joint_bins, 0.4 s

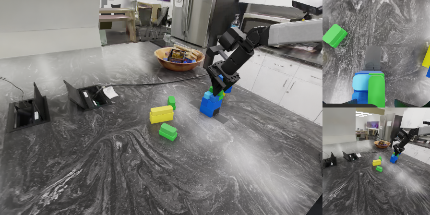R joints -13 109 93 -46 2 3, 422 -100 112, 45 -14 -88, -28 -96 1, 67. Camera 298 563 454, 43 -69 -58, -83 -56 5

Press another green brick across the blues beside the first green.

130 120 139 110 130 129 253
